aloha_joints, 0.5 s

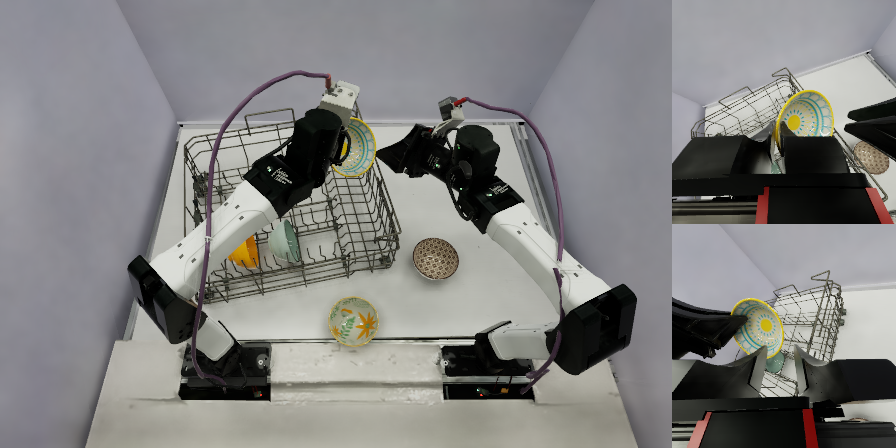R joints 23 75 67 -1 -17 34, 360 -64 340, 74 66 -14, 46 -65 -61, 41. L joints -44 89 95 -27 -30 -2, 382 58 371, 93 -21 -29, -26 -96 -14, 7. Camera -172 46 966, 50 0 -87, -1 -100 0
[-0.773, 1.547, 1.662, -0.464, -0.520, -0.028, 0.08, 0.407, 1.308, 1.168, -0.011, -0.299, 0.589, 0.51]

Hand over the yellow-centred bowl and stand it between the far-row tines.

[-0.605, 1.544, 1.736, -0.664, -0.543, 0.120, 0.00, 0.240, 1.239, 1.229, -0.556, -0.447, 0.362, 0.52]
